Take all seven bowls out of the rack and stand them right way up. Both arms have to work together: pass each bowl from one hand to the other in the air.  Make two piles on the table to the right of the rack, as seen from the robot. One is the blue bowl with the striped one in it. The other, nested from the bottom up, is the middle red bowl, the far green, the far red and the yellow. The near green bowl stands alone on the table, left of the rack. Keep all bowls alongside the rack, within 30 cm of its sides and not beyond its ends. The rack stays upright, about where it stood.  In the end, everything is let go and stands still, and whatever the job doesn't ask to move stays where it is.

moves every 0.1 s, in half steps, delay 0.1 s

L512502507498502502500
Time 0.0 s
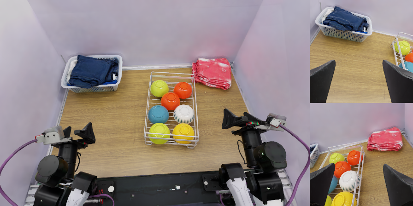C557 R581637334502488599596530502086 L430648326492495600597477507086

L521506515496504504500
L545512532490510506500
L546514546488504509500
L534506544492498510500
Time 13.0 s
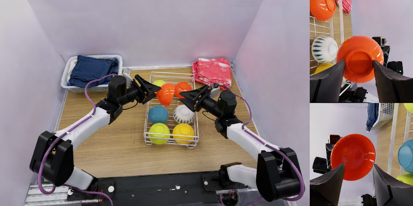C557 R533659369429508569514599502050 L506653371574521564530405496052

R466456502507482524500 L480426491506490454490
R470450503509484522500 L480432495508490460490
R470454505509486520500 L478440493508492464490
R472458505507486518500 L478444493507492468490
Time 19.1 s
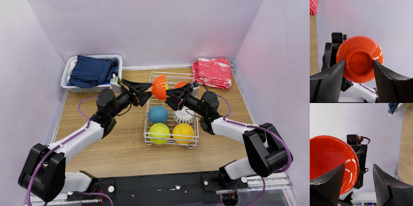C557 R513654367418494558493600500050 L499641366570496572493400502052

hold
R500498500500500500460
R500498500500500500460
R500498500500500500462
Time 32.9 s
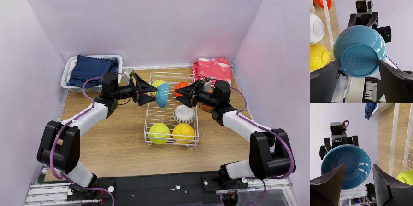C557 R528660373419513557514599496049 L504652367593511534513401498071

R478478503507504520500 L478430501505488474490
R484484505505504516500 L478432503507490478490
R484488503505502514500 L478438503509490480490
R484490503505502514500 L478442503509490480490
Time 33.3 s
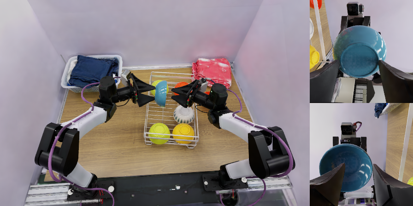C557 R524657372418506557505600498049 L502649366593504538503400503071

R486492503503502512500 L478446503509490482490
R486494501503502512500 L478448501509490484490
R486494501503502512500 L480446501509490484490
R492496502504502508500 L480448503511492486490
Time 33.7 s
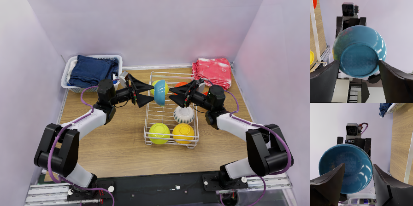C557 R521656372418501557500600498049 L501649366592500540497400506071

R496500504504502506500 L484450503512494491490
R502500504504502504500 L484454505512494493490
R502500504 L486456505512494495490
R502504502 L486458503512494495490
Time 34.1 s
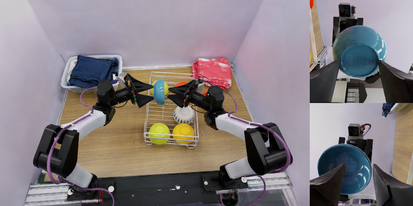C557 R520655372418499557498600499049 L501647366591498541495400507071

R502504502 L488460503512496495490
R502504502 L492470502510498496490
L498482504506500498490
L502492504
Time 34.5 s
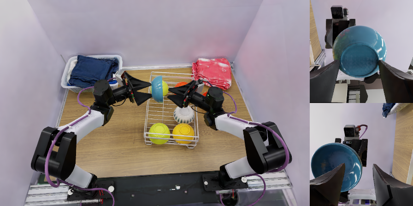C557 R520656372418499557497600499049 L499643366590494543493400502071

L502494502
L502494502
L502494502
L502496502
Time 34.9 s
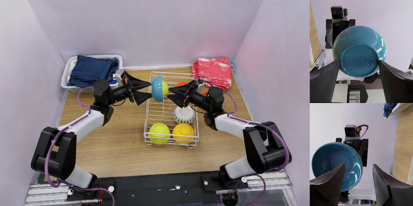C557 R520656372418497557497600500049 L499642366590494543492400501071

hold
L502504502
L502506502
L500506502
L500506502
L500506502
L500506502
L500506502
L500506502
L500506502
L500506502
L500506502
L500504502
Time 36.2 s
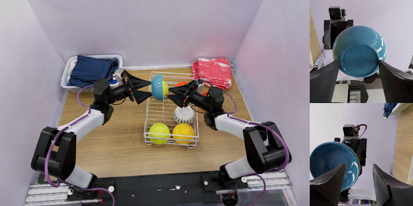C557 R520656372418497557497600500049 L499641366590493543492400501071

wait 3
R492500498
R486500495
R474498491
R467498486
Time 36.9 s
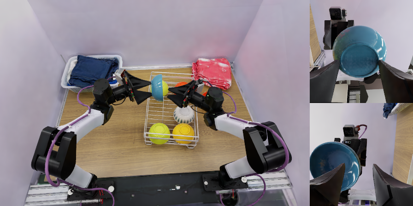C557 R519656372418498557497600499049 L499642367590494543492400502071

R465498486
R478496493
R484496495
R486496497
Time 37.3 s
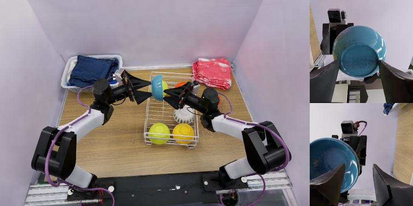C557 R515656370417498556497600499049 L499642367590494543492400502071

R482494493
R478494491
R482494493
R484494495
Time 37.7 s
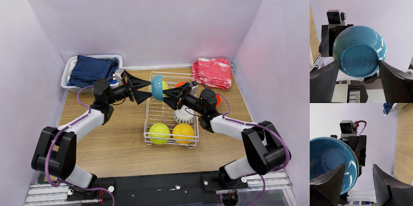C557 R512656369418499557497600498049 L499642367590494543492400502071

R488492495
R490492498
R494492498
R496492500
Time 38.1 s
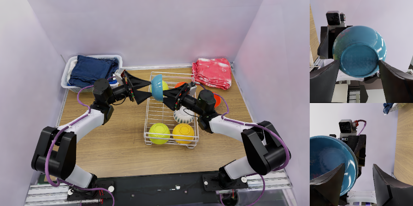C557 R511657368418499557497600498049 L499642367590494543492400502071

R496492498
R496492498
R496492498
R498492498
R498492500
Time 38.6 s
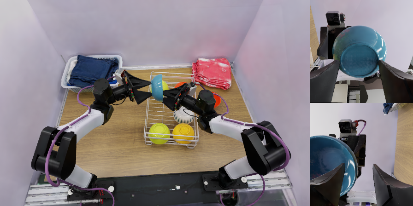C557 R510656368418499557497600499049 L499642367590494543492400502071

R498492500
R500492500
R500492500
R500492502
R500492500
R500492502
R500492500
R500492500
R500494500
R500494500
R500494502
R500494500
R500494500
R500494500
R500496500
R500496500
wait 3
R500498500500500500460
R500498500500500500460
R500498500500500500463
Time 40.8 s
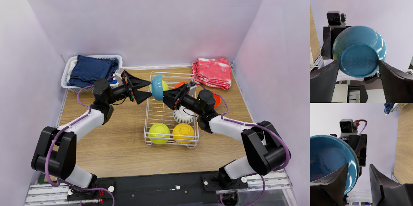C557 R510656368418498557497600499024 L499642367590494543492400502071

R500500500500500500489
R500502500498500500494
R500502500496500502495
R500502500496500502495
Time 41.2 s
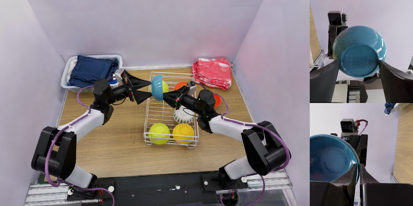C557 R510655368418498557498600501006 L499642367590494543492400502071

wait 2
L500500498502500500515
L500500498502500500515
L500500498502500500515
hold
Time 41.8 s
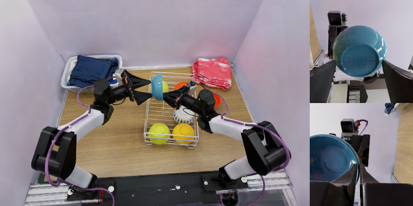C557 R510655368418498557497600500006 L499642367590494543492400502084

hold
hold
hold
R506504500500500496495 L496502500
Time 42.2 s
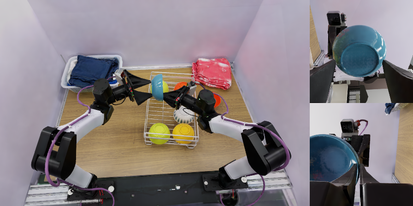C557 R510655368418498557497600499006 L499642367590493543492400501085

R510504498500500494495 L490504500
R530506499501500484495 L480506499502500502500
R546504496503500478495 L472510499502502506500
R572506495506498466495 L476520497507504514500
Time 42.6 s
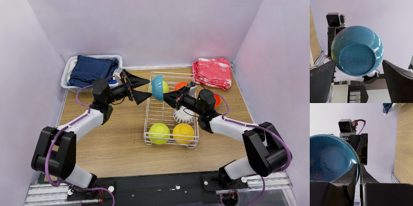C557 R512656368418501558499600497006 L497641367590493544492400500085

R584512494506496456495 L486528493511508521500
R560516491504492462495 L496524490507508518500
R559528485502490460495 L514528491513512527500
R563544479498488456495 L528534493516512533500
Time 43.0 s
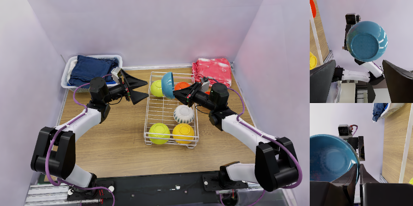C557 R524653370422510561514599501006 L495644368591497542499400495085

R553542480496488462495 L528532493515512529500
R567534483500490460495 L540546494514512535500
R569532477500486458495 L552564492514514541500
R555530477500486464495 L546560496508512534500
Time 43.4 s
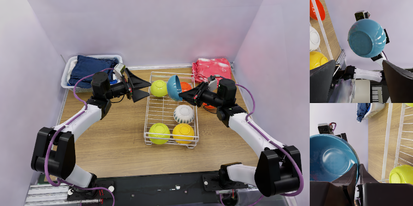C557 R535658369425527560533594500006 L499646368592506538514403481085

R565532477500488462495 L550566498510510539500
R567536471498486460495 L550572500512508543500
R553530472498486466495 L540562502508506536500
R565530475500488464495 L546562498512508539500
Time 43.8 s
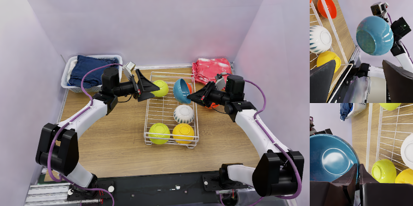C557 R546660369431540561550587500006 L508651368593517534528409470085

R565538473498486462495 L546568498514510543500
R553536474497486468495 L538560500510508537500
R565538479498488464495 L542564498512508539483
R569548479496488460495 L542570494514508543483
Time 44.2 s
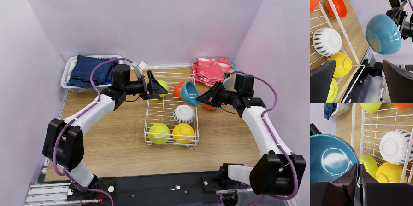C557 R554662367436548560562579502006 L514655369591527532538416462083

R559544483493490468495 L536558496510506537488
R569548483494492464495 L542560496514508541500
R569552481494490462495 L542566496516510545500
R559544485495490468495 L532558497512508537500
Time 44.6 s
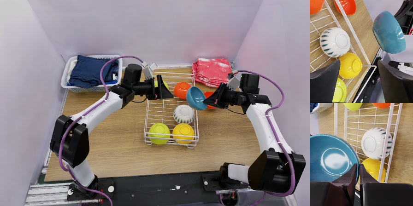C557 R564667366446560559576565503006 L521661369586539532550429451069

R565548485496492466495 L536564494512508541500
R569552483496490462495 L536570492514508545500
R557544487495492468495 L530556495512506539500
R563552487496492466495 L534560494514508541500
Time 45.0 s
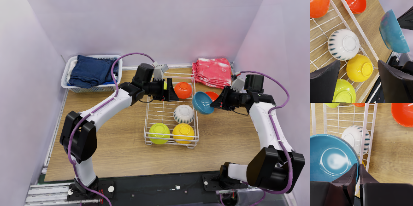C557 R573672365455567559585553504006 L527665370582548532557441443069

R565558487496492462495 L534566492516510545500
R555552487495492470495 L526556495512508539500
R557568483492494466495 L530562495514508541500
R559582481492494464495 L528570491516508545500
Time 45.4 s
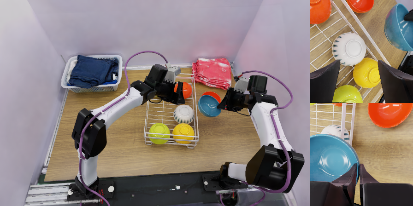C557 R581676365467573560592538506006 L534671370575557534562456435069

R549574484491494470495 L522558495514506539500
R551580488493494470495 L524562493514508541500
R548578494497494470495 L518564491514508543500
R544582494497494472495 L518556495514508539500
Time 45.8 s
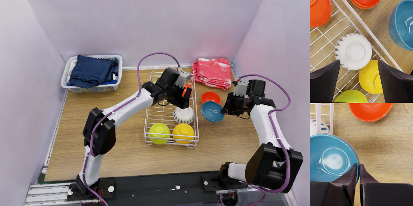C557 R588684363478578558597523506006 L540677371567564537565473429069

R538580492497496478495 L512558493512506537500
R534568498499496482495 L506554490508506532500
R528560499499496486495 L502548492507504528500
R522554499498496490495 L500540494505504526500
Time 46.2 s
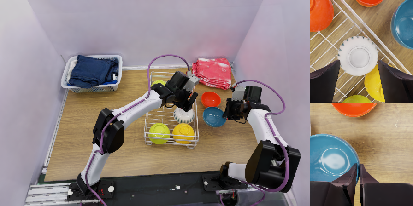C557 R592693362486581557599513506006 L544682371560570540565487425069

R518550497498496492495 L500536490503504522500
R512540495496496494495 L499530488501502518500
R510538494496496496495 L497530484499502516500
R508536492496496498495 L499530486499502516500
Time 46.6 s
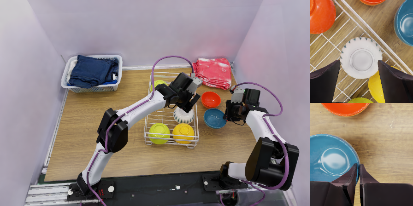C557 R595697363489581558599508506006 L545684372556572542564494424069

R506542490494496500495 L501530486499502516500
R505544488494496500495 L503532486499502516500
R505544488494496500495 L501532484499504516500
R503538488494496500495 L499528484497502514500
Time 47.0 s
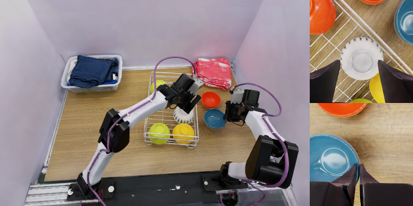C557 R595700364490580559599507507006 L546686372554573543564498423069

R503530488494496502495 L497524486497502512500
R503526488494498502495 L495522486496502510500
R501526488494498502495 L497520484496502508500
R501524488494496502495 L497520484496500508500
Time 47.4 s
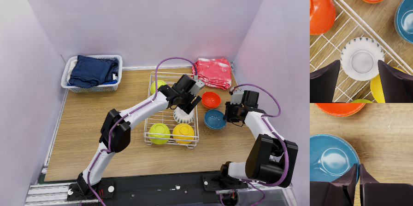C557 R596701364490580559600507507006 L546686372553573543563500423069

R499526486494496502495 L497520486496500508500
R499524486494496502495 L497518488496500506500
R496516490 L496514494
R496504498 L496504500
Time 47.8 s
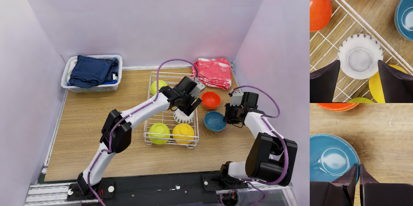C557 R596704362490582557600507507006 L546689370551576541563501422069

hold
R496498502
hold
hold
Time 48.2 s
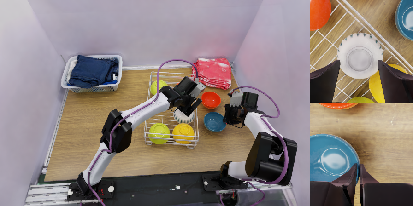C557 R596704362489582556599507508006 L545689370550576541563501422069

hold
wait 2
R500504500498502498495 L502504500
R500512498498502496495 L502508500
R498520498496502494495 L502516500
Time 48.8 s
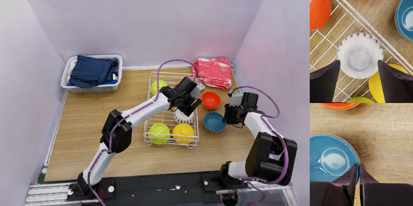C557 R596704362489582557599508509006 L545689370550576541563501422069

R500526496496502492495 L500520500
R500528498494502492495 L500524500
R500522500496502492495 L500520500
R502518502498502492495 L504514502
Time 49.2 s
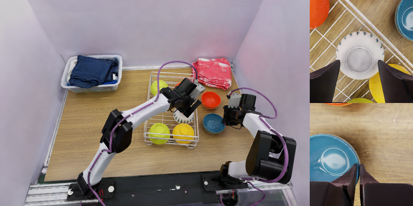C557 R595707362490583555599506509006 L545692370549577540563501422069

R502518500498502492495 L504512502
R502520498498502494495 L504512502
R502518500498502494495 L502510502
R502512500 L502504502
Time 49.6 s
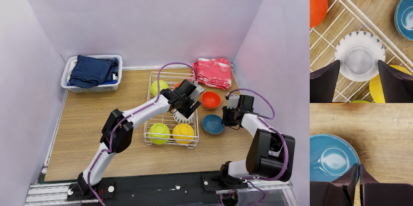C557 R595710362491583555600504509006 L545694370549577540563501422069

R502508500
R500508498
R500508496
R500508496496502496495
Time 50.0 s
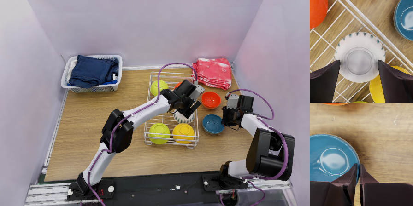C557 R595710362492582556600504509006 L545694370550576541563501422069

R500506494
R502506494 L496502498
R500506492 L494502496
R500506492 L494502496
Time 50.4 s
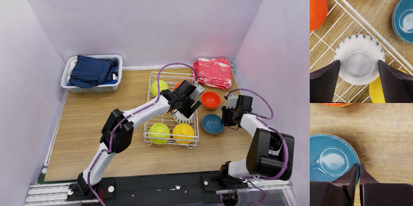C557 R595710363493582556600502509006 L546694370551575542563500422069

R500506492 L494502496
R500506492 L494502496
R500506494 L494502496
R500504494 L494502496
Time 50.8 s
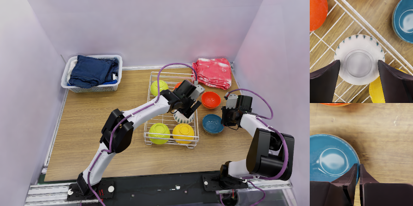C557 R595710362493583556600502509006 L546694370551575542563500422069

R500506494 L494502496
R500504494 L494502496
R500504494 L494502498
R500504494 L494502498
R500504494 L494502498
R500504494 L496502496
R500504494 L496502498
R500504494
R500504494
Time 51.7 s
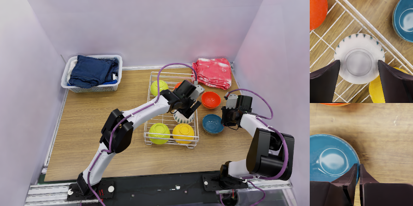C557 R595710362493583556600502509006 L546694370551575541563500422069

R500504494
R500504494
R500504494
R498504496
R498504496498502502519 L500502498500500500460
R500504496498502502519 L500502498500500500460
R498502496498500502517 L500506498500500500460
R499482518508498500500 L506508500500502500460
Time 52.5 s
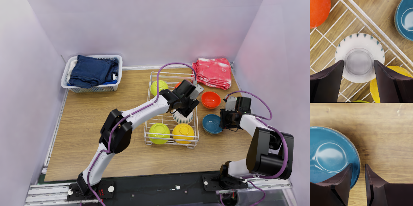C557 R595715358494587549600503507023 L545693370549576542564501423055

R501472532516498501500 L506508500500502500460
R503472532516498501500 L506508500500502500460
R503472532516498499500 L506508502
R501470532514498499500 L506504504
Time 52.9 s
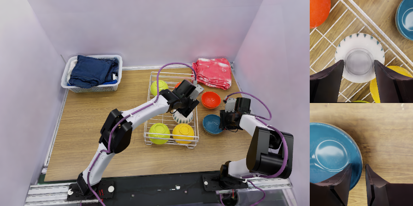C557 R595714358494587549600503507023 L545693370549576542564501423055

R501468528514498499500 L506502504
R503460522510500500500 L504496510
R501456512506500500500 L501488514
R500438508502500506500 L497476522
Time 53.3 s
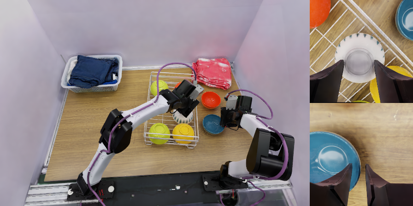C557 R596710361495584554600501508023 L545693370549576542564501423055

R496430500500500510500 L493464528
R484428493495500518500 L489442531
R475432485493500526500 L484420535502502494490
R457442482490500536500 L488394533505498486490
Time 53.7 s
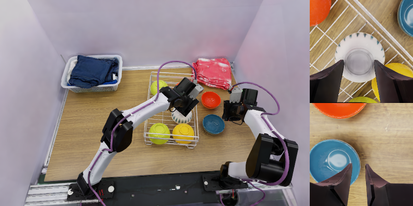C557 R596697365491581558600504509023 L542692371545580538563501423055

R445450481488502543500 L499372528507496476490
R433456483488502547500 L503362522504492462490
R427458487488504549500 L505362514500490452490
R422458490490504552500 L498360510497484442490
